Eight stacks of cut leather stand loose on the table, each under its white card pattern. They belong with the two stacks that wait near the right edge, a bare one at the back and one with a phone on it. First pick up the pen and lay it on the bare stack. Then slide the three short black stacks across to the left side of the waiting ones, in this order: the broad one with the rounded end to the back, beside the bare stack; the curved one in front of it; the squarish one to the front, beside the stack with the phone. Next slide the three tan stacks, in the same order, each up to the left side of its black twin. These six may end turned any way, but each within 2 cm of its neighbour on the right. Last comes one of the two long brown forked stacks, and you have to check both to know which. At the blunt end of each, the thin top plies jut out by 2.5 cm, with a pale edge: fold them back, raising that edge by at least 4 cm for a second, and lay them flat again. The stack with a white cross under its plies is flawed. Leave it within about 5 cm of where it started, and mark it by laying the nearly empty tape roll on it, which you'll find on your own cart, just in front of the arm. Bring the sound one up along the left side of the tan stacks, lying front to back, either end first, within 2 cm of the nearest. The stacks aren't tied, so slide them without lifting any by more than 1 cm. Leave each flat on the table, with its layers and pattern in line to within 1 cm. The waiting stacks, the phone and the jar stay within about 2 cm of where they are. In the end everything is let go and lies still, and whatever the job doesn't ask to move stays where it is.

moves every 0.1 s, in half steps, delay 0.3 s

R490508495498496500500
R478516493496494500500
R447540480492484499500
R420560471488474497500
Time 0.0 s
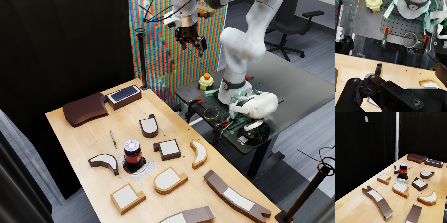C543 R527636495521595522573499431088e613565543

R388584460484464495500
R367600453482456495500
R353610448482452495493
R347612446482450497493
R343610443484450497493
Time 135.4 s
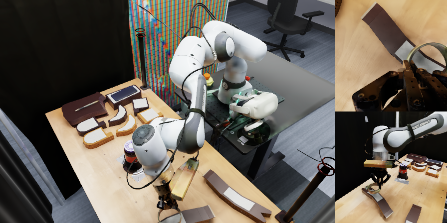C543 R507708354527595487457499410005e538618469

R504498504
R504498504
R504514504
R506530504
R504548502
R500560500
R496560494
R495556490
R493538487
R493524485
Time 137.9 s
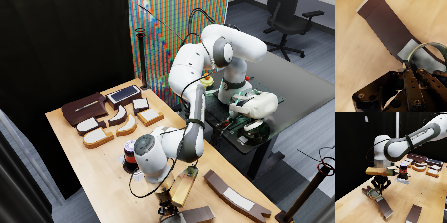C543 R507719354527595486457499410005e537622468

R502500502502500500519
R502498504502500500515
R502500504502500500506
R500500504
hold
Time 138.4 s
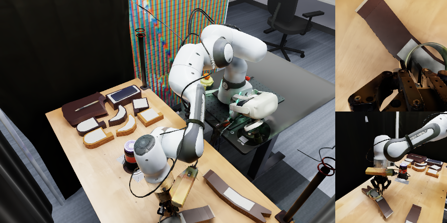C543 R507719354527595486457499410021e537622468

hold
hold
hold
hold
hold
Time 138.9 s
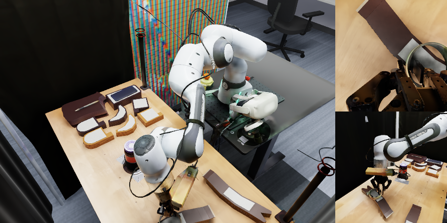C543 R507719355527595487457500410024e538622468

R500482500
R500464500
R512434505
R523408510502504502500
R561414524506508506511
R596434540511514509512
R644470560517522515523
R675498576519528519514
R692518591520530525527
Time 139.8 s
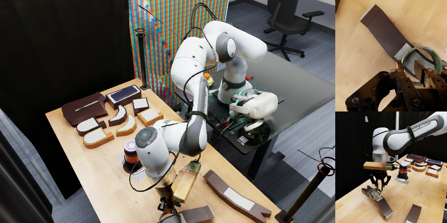C543 R510709354526596487456499410031e540616469

R693522605520532529517
R677520608518532531525
R661516607514530531518
R622528592510524527514
R591540578507520522505
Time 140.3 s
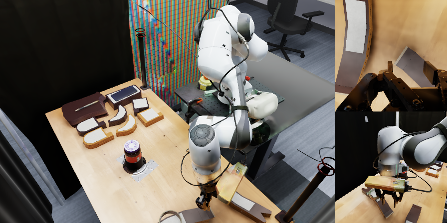C543 R543709360516599494442505419061e553597471

R546546557503512516500
R515548541499506512500
R498532528497502508500
R493520518496500506500
R497510512
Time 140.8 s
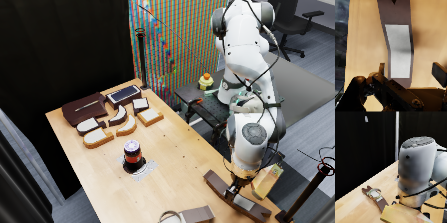C543 R566715371504600501431503428080e566588471

R503508510
R505506510
R507506513
R507506513
R505500510
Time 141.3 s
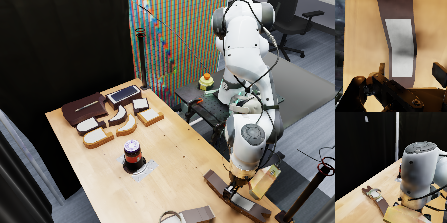C543 R564718372502600500430502429080e567588471

R504496506
R504492504
R502492502
R500496500
hold
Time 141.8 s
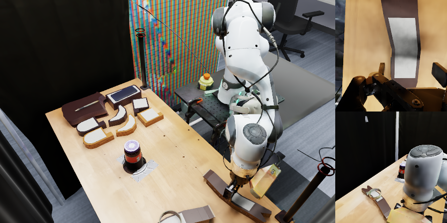C543 R565719374500600499431500428080e567587471

hold
hold
hold
hold
R502504498
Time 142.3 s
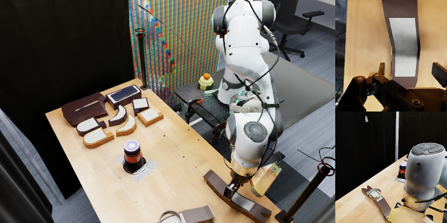C543 R565718374500600499431499428080e567587472

R502504498
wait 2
R500520498
R500536498
R500558498
R498574494
R497572492
R493562489
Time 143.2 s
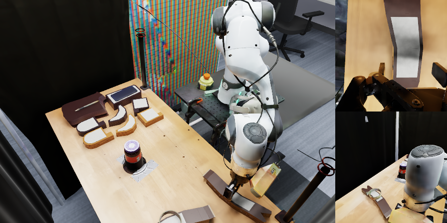C543 R565720375501600500431500428080e566588471

R493540487
R493518484
R493506482
R493500482
R493500484
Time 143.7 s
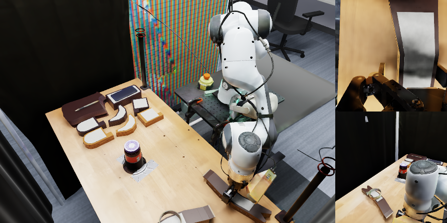C543 R566731376503600500431502428080e564593468

R493502485
R495502490
R499502492
R498502496
hold
